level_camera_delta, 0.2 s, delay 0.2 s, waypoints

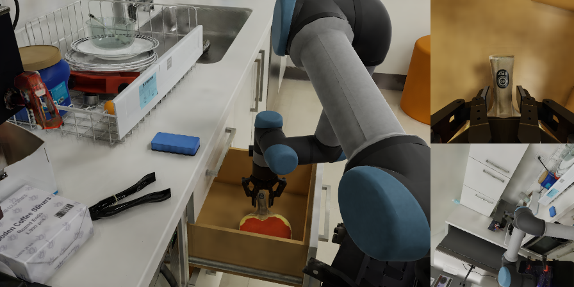R 145 868 1032, 0 100 0, 100 0 -2, 36. Camera 556, 0 54 84, 100 0 0

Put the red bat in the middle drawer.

R500514498500500500464
